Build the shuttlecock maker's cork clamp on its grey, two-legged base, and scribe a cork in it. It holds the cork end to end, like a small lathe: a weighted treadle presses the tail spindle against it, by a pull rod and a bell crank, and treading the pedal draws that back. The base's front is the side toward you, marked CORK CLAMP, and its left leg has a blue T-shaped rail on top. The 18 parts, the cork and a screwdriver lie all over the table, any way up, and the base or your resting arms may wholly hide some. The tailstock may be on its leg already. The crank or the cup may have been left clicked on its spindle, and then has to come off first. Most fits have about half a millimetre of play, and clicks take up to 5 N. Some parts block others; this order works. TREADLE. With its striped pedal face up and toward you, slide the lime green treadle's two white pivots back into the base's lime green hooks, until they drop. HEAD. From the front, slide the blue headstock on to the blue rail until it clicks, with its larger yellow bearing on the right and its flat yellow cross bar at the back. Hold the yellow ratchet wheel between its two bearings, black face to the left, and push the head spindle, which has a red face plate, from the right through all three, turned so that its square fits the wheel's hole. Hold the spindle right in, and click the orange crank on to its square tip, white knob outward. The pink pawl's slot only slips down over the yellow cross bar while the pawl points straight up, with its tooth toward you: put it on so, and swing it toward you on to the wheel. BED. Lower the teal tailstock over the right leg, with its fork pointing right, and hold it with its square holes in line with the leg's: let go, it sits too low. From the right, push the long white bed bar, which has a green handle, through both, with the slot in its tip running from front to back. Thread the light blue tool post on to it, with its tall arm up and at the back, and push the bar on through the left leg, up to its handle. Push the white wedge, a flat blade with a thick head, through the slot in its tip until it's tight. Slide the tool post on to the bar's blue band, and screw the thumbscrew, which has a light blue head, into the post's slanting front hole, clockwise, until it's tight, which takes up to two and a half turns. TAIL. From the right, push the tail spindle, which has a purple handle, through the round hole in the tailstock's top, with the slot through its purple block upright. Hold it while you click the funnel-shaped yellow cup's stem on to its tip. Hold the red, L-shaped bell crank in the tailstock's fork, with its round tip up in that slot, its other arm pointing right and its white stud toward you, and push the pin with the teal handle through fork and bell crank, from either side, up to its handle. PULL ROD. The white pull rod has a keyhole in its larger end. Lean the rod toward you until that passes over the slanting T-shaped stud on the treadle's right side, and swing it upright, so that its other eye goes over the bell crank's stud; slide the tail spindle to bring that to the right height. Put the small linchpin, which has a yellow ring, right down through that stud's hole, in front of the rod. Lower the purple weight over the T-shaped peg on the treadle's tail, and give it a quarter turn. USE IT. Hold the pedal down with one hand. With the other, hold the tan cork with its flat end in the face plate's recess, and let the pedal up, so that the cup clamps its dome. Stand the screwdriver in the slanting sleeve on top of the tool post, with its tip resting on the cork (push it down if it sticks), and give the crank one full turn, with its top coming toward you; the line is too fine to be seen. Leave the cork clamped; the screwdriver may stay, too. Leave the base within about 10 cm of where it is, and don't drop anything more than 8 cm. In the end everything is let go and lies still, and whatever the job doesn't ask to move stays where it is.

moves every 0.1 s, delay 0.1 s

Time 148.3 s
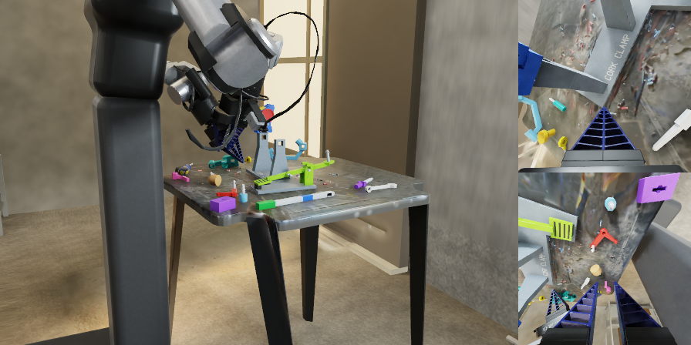C512 R473551553474594521425494434029e489493471 L486570613560579493440539430000e396481646

R485503516 L487493513500497494500
R485505516 L489494513500497494500
R482508522e497506522 L491488517501496491500
R475508526e495507527 L485490520501495491500
R486505516 L491493513500497494500
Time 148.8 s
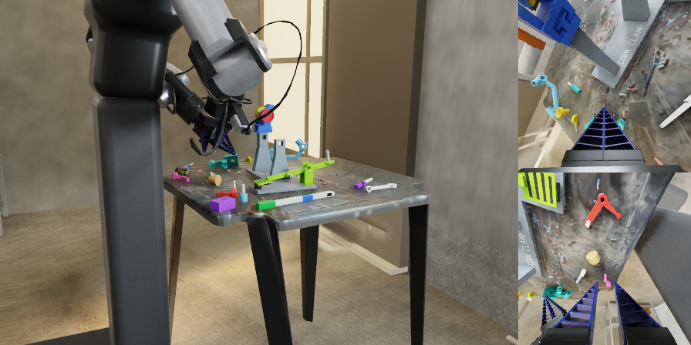C512 R463554565474594521426494433029e486497483 L481565622572569498451549427000e380478641

R485507516 L490493515499496494500
R482512522 L491487520499495491500
R476513525 L485488524498493491500
R486509515 L491492517499495495500
R487513513 L491492516496495499500
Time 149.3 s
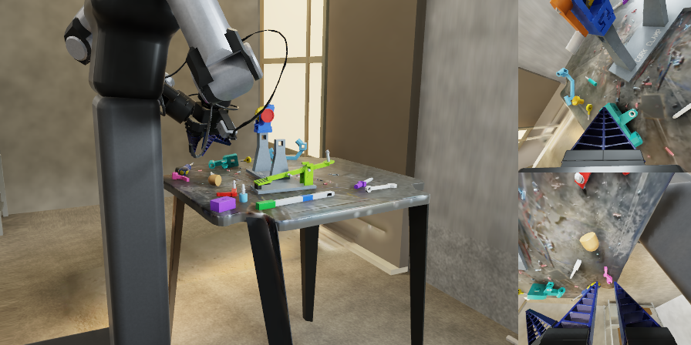C512 R455558574474594521426494433029e483500493 L477559630581558502464553423000e367477631

R485521517 L493485518493494499500
R481525518e494501519 L493482521492493499500
R488517509e502498512 L496489512495496499500
R497506502 L498490508494496504500
L497488508489494509500
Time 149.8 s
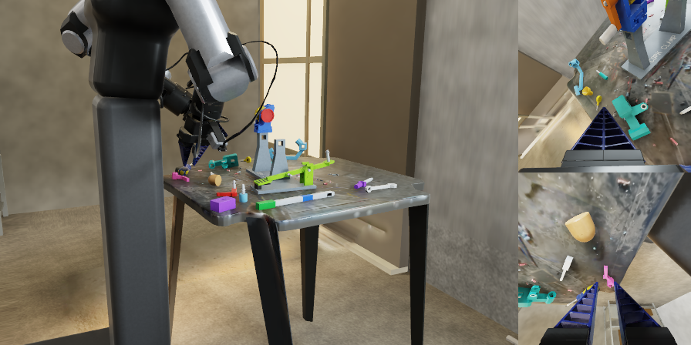C512 R448567582474594521426494433029e480500500 L474553638582557504473546415000e364471633

L502486505489495511500
L503489499489496512500
Re510495502 L505490493489496513500
Re512494503 L506492491490495514500
L507494489493497510500
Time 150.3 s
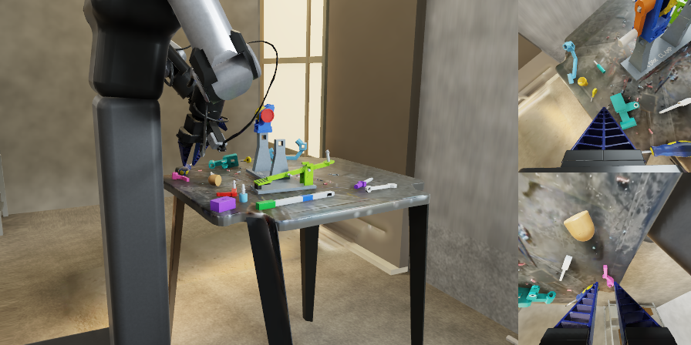C512 R448567582474594521426494433029e482500500 L474548640565576499478518404000e378453653

L506496490496499505500
L503499491497499504500
L503499493498499504500
Re511494503 L503499494498500503500
Re512493503 L502499494498500502500
